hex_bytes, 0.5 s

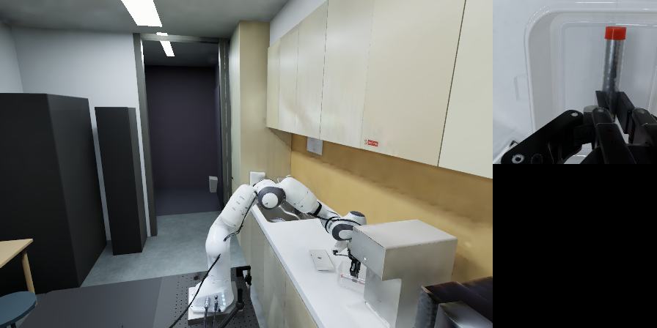R 547 829 1100, 4 100 -5, 59 2 81, 16. Camera 863, 0 21 98, 100 0 0

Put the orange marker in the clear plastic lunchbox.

7FA8037FC80C7F0800A63
